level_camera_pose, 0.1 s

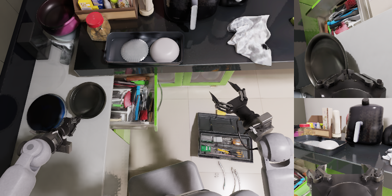R 221 812 347, -45 25 86, 88 -3 47, 88. L -411 946 277, 19 74 65, -20 68 -71, 2. Camera 1004, -9 93 36, 100 10 0
R555703337455525586588497547088 L397736319519574565480568429002

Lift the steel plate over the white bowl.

L397728319520572566479569431000
